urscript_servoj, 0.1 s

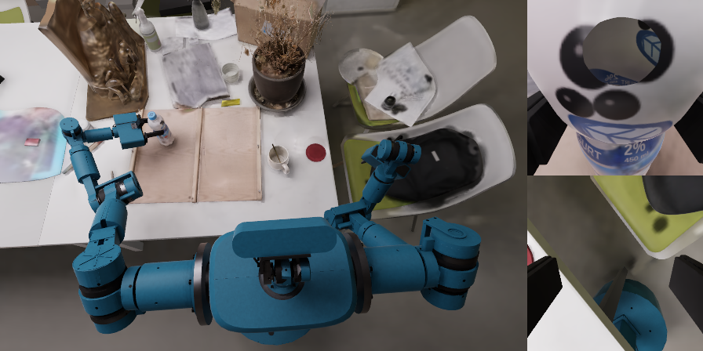R joints 133 -108 91 116 -27 -142 -153, 389 -409 126, 28 1 -96, -62 -76 -19, 72. L joints -133 -72 74 -47 -71 95 88, 633 432 128, 32 -88 -34, -94 -34 0, 59. Camera -28 32 1169, 37 -2 -93, -7 -100 -1
servoj([2.3297, -1.8933, 1.5826, 2.0333, -0.4675, -2.4720, -2.6756]) # right
rq_move(0) # right
servoj([-2.3299, -1.2557, 1.2891, -0.8192, -1.2442, 1.6589, 1.5431]) # left
rq_move(47) # left

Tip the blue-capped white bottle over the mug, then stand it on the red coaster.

servoj([-2.3307, -1.2574, 1.2787, -0.8890, -1.2480, 1.6894, 1.4796]) # left
rq_move(128) # left
